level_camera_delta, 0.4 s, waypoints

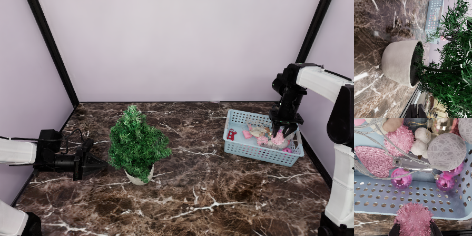R 378 543 535, -4 99 -17, 98 1 -20, 31. L -257 569 425, 92 33 19, 32 -94 9, 0. Camera 668, -1 65 76, 100 1 0

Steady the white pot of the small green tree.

R427451485538477515499 L525499513501498501501
